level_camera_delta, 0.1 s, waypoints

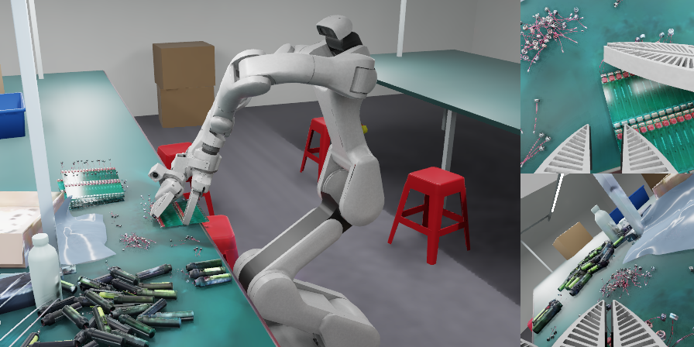R -343 786 1763, -17 17 -97, -75 62 24, 6. L -240 795 1759, -33 94 -3, -8 0 100, 38. Base. Camera 830, 0 34 94, 100 0 0

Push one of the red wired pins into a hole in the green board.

R501504500501500501494 L500499500500500499501 B499500499
